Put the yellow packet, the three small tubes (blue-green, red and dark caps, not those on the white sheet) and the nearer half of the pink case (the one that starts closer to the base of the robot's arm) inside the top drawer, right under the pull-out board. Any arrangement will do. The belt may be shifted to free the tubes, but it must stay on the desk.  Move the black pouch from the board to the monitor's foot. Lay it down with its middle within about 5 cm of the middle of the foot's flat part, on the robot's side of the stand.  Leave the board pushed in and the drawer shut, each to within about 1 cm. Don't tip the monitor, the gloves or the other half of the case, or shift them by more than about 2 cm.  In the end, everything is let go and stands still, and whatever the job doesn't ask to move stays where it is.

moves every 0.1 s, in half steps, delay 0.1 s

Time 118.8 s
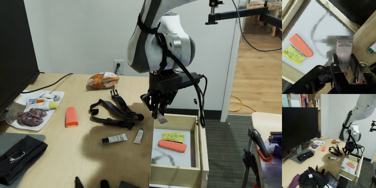C531 R514647459496600501415497447024e549494394

R545484549509476504490
R549488550509474504490
R548494552511470505490
R548498552511468505490
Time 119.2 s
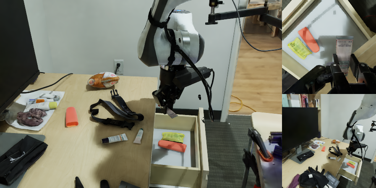C531 R522648467494600501424497435024e554493401

R550520553511464505490
R549540550511460505490
R534540540510466502490
R522562531510468502490
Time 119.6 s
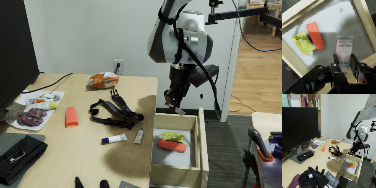C531 R530651473491600501437495422024e559495410

R507578525513468501490e507560572
R498592521513468501490
R498604521513468501490
R500608522511468500490
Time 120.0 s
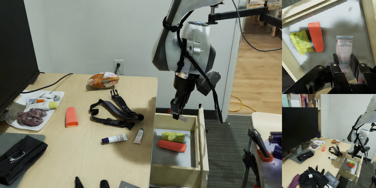C531 R532660474488599501451495413024e562501419

R499610523511466500490
R498582525511476500490
R496582526511486500490
R493586523509492499490
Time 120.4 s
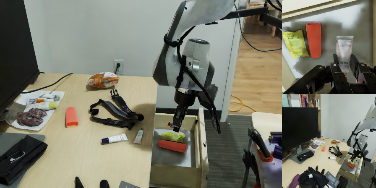C531 R533674474487599501463496407024e563512429

R491596522510494497490
R494580521510496497490
R496586520510496497490
R496590520510498497490
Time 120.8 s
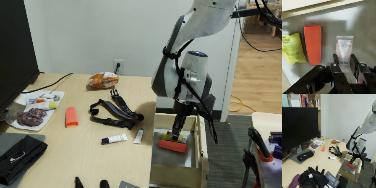C531 R532685474486599501465496406024e563522434

R495590522510498497490
R498580521510498497490
R496572520510496497490
R494562519510496497490
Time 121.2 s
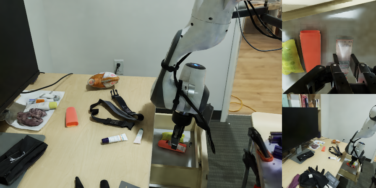C531 R532695474487599501465496407024e563532437

R494554521510496497490
R496544520510498497490
R496538520510496497490
R497534518510496497490
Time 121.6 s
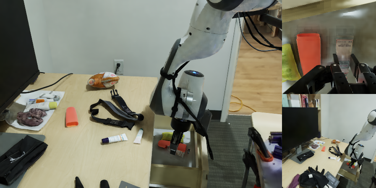C531 R531702474486599500464496407024e562538438

R498532516510496497490
R498530514510496497490
R498530514510496497490
R498528514510496497490
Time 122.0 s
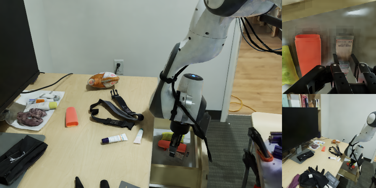C531 R530705475486599501465496407024e562542438

R501522513510496497490
R501516513510496497490
R501512513510496497490
R501510513508496497490
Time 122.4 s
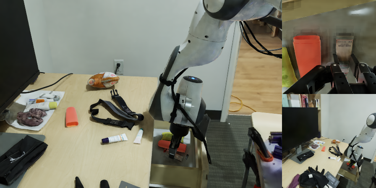C531 R530707475486599501465496407024e562544438

R504508512508496497490
R503508510508498497490
R504508506506500496490
R501506503
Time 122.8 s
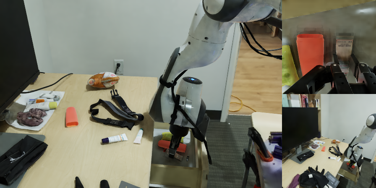C531 R530708476487599503466499406024e562545438

R500502500
hold
hold
hold
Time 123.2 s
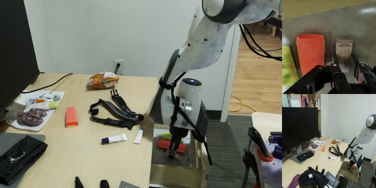C531 R530709476487599505466500406024e561546438

hold
hold
hold
hold
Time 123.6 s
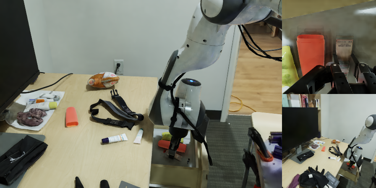C531 R530709477488599505466501406024e561546437

hold
hold
hold
R499498497497500501518
R499498497497500501518
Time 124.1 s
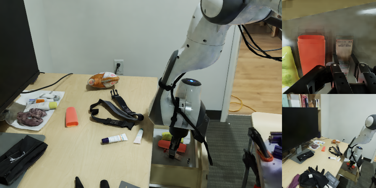C531 R530709477488599505466501406024e561546437

R499498497497500501518
R499498497497500501510
hold
hold
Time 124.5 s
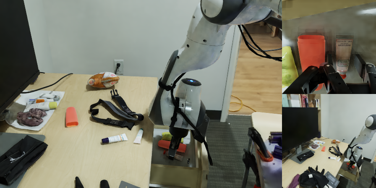C531 R530709477488599505466501406042e561546437

hold
hold
hold
hold
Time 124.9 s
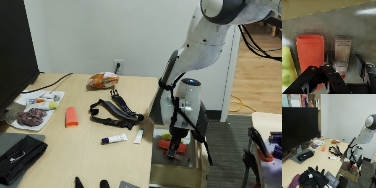C531 R530709476488599504466500406042e561546438

hold
hold
R503474499
R504450500
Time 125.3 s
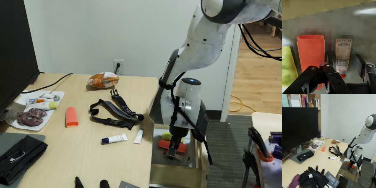C531 R530708477488599504465500406042e561545438

R508420497
R511400494
R516374487
R521356480
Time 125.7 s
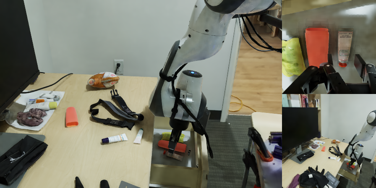C531 R530700479487599505466500406042e562537437

R523344466499496497500
R521340453497492497500
R515344433498482495500
R510348418499474491500
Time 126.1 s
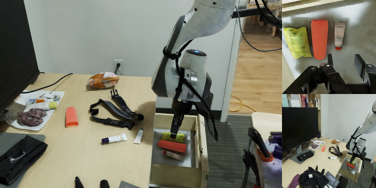C531 R531680477486599504468500405042e564518433

R501354408502468490500
R494358403502464490500
R472370400502460490500
R453382403502458490500
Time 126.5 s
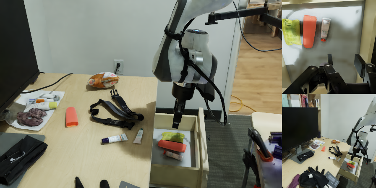C531 R529660466489599502482500402042e563500419

R436414420502464490500
R423444434503470493500
R419468450502474494500
R418488462504476495500
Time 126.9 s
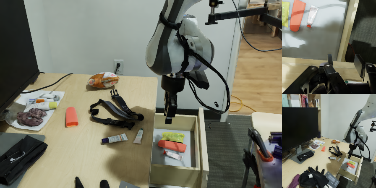C531 R519648453493600499501499400042e561489404

R414498473504476495500
R406500481504478495500
R399506483504478495500
R395512483504478495500
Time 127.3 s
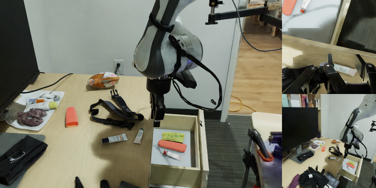C531 R508645447495600499513499401042e557489398

R392516484504478495500
R392518484504478495500
R396520486504478495500
R403518489504480495500
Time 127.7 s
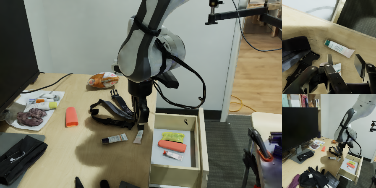C531 R495645442497600498524499403042e552491395

R416518494504484495500
R428518497505486498500
R438516498505488498500
R446516500505490498500
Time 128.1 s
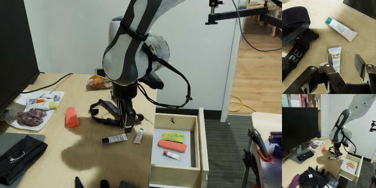C531 R485646439499600498531498405042e548495393

R451514499505492498500
R455514499505492498500
R457512500504492500500
R460512499504494500500e481524499
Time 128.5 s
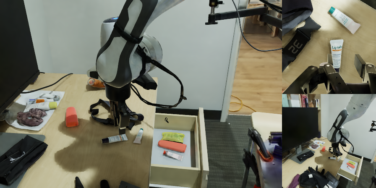C531 R481646438500600498535498406042e546496392

R460512499503494499500
R462512498503494499500
R465514496
R469514496
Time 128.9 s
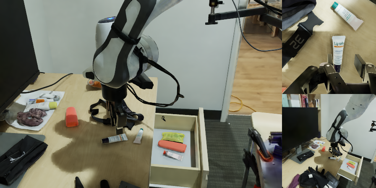C531 R479646438501600499537499407042e545497392

R474514496
R474514496
R474512496
R478512495
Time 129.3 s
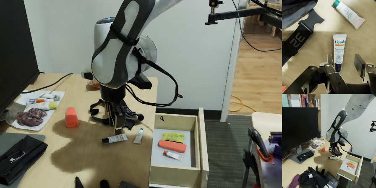C531 R478646438501600499538499407042e545498392

R484508498
R492506499
hold
hold
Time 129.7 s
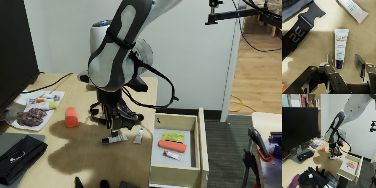C531 R475648437501600499538499408042e543500392

R503496503
R503496503
R503496503
R504496502
R504496502
R504496502
R504496502
R502496501
R502496501
hold
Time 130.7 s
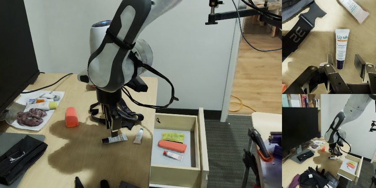C531 R475648438501600500538499408042e543500392

hold
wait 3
R503500497
hold
hold
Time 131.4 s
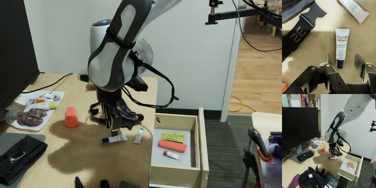C531 R475648438501600500538499407042e543500392

hold
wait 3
R501516498
R501528498
R501538498
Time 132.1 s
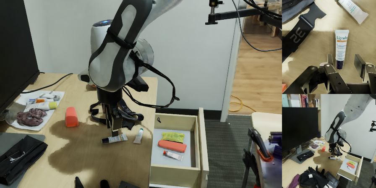C531 R476648438501600500538500407042e543500392

R498538499
R494540500
R493538501
R491538501
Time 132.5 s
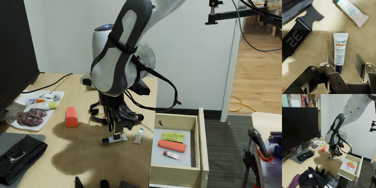C531 R477651437501600500538500408042e542501392

R488534502
R488536504
R486536503
R485534505
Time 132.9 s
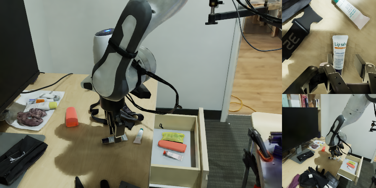C531 R478653437502600501538500408042e541503392

R483528504
R483524506
R483520506
R483518506
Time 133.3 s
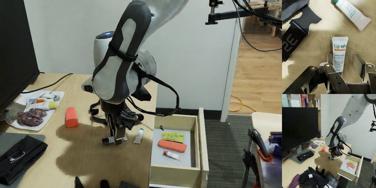C531 R478655437502600501539500408042e541504393

R483518506
R485518505
R490514504
R495508502
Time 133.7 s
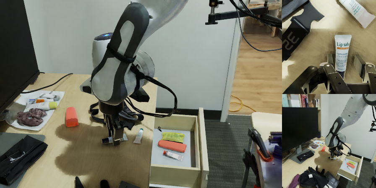C531 R476657437501600501538500408042e540505393

hold
hold
R502498496
R503498497
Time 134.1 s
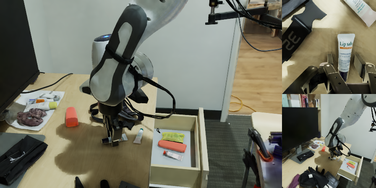C531 R475658438500600500538500407042e539506394

R503498497
R503498499
R503498499
R503498499
R503498499
R503498499
R503498499
R503498499
R503498499
R503498499
R503498499
R503498499
R503498499
R503498499500500500460
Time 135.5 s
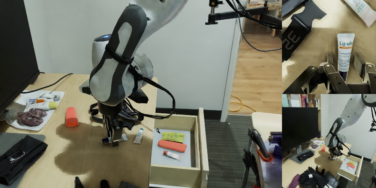C531 R475658438500600500538500408042e539506394

R503498499500500500460
R503498499500500500461
R505500498500500500471
R505500498500500500480
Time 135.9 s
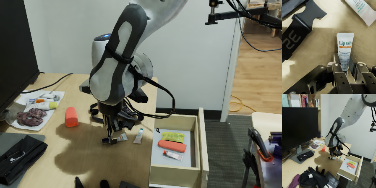C531 R475657438500600500538500408020e540506394

R505500498500500500481
R505500498500500500481
R503500497
hold
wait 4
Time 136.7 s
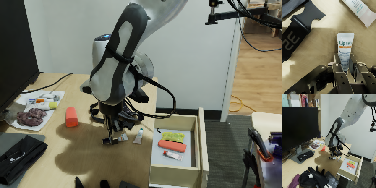C531 R476657438501600500538499408019e540506394

R500474500
R499446502
R515422511500504500490
R532404522500508500490
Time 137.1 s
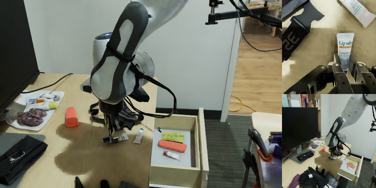C531 R476654437500600499538499407019e542503394

R559422535501514503490
R578446543501520503490
R590470545500524504490
R567486538501518503490
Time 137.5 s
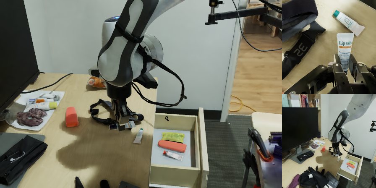C531 R484646442500600499531499405019e547496394

R564492544502518505490
R561492546504518506490
R568492551503520508490
R552490543504516506490
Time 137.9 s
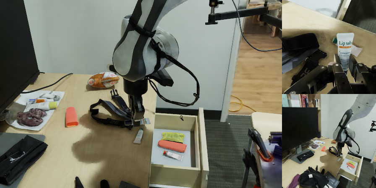C531 R496646447499600498521499402019e551493396

R555490546503516508490
R557488547503518508490
R564490550505520509490
R548490541503516508490
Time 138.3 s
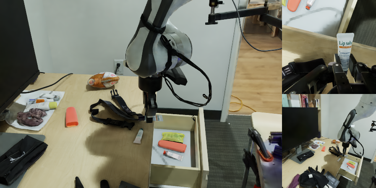C531 R506646453498600499512499401019e554492400

R550490542503516508490
R553490545503518508490
R561490551505522509490
R547490543503516508490
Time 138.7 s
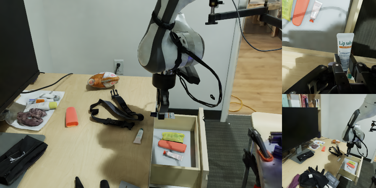C531 R517647458496600499503499400019e558490403

R547504543503520508490
R545518544504522510490
R551532549504526510490
R537528541504520506490
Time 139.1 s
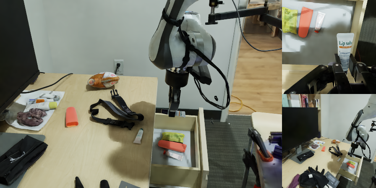C531 R526648463493600500492499400019e562490408

R522552535504520506490
R504572528504520506490
R495594524504524506490
R489582526505518504490
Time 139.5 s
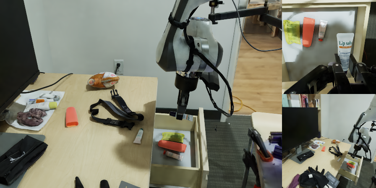C531 R533656464490600501480499402019e564495416

R485590531505518504490
R482594534506520507490
R480602533505524509490e505602582
R483586532503518508490
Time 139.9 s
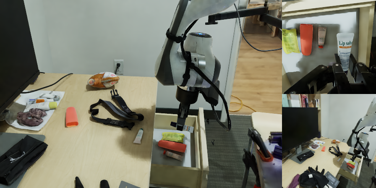C531 R534667464490599502471499404019e563504423

R483592532504514506490
R480596533505508504490
R476604531505504504490
R477588530505504504490
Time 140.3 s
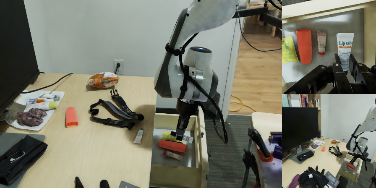C531 R534679464489599502467498406019e564514431

R477594530505502504490
R478598532505502504490
R478600532507502505490
R480588533507502505490
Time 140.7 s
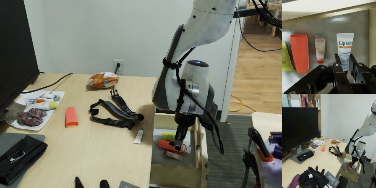C531 R533688464489599502466498406019e563524434

R479582530507500505490
R479570530507500505490
R478562532507500505490
R479552530505500504490
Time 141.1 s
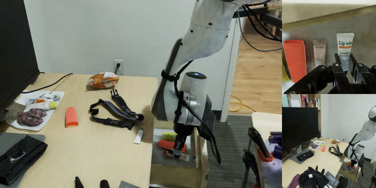C531 R533698464489599502466498406019e562533437

R482546529505500504490
R482540529505500504490
R482538527505500504490
R483536526505500504490
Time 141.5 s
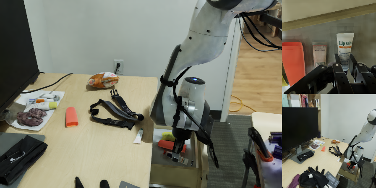C531 R532703465489599502465498406019e562539438

R484536524505500504490
R484534524506500502490
R485530522506500502490
R486524523506500502490
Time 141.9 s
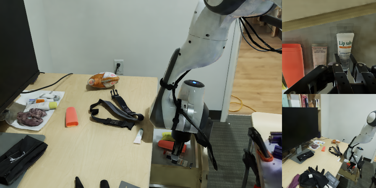C531 R532706465489599502465498406019e561541438

R486518523506498502490
R486516523506498502490
R486514523506498502490
R487514521
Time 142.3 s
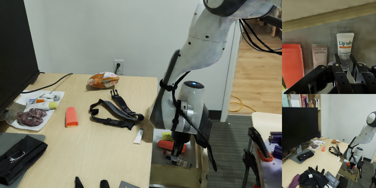C531 R531707465488599502465498406019e561542438

R491514518
R495512511
R499508508
R500502504
